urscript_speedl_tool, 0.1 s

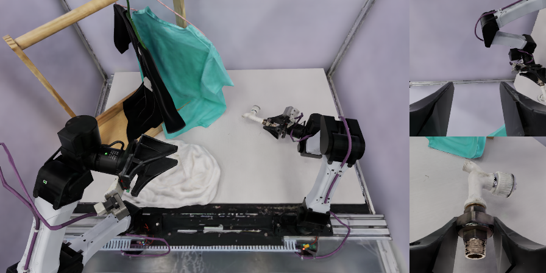R 235 902 571, -85 7 52, 50 -16 85, 40. L -95 500 230, 98 10 -19, -12 99 -8, 56. Camera 970, -3 87 49, 100 4 0

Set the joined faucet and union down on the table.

speedl(in_tool([-0.052, -0.018, 0.001, 0.02, -0.02, 0.05]), a=5) # right
rq_move(173) # right
speedl(in_tool([0.000, 0.000, 0.000, 0.00, 0.00, 0.00]), a=5) # left
rq_move(90) # left
